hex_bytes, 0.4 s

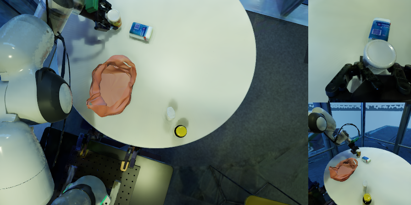R -170 878 488, 69 72 -3, -4 -1 -100, 56. Camera 921, 0 99 14, 100 0 0

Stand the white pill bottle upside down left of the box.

8008008007F8805810927
